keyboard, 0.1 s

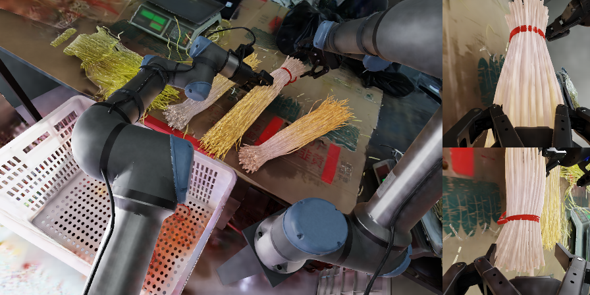R 381 550 766, -60 77 19, -67 -62 41, 87. L 284 597 664, 91 42 -3, 36 -83 -43, 61. Camera 690, 14 83 54, 99 -17 0

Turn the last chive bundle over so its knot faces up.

R> a3 f4 w1 L> k1 l1 x38
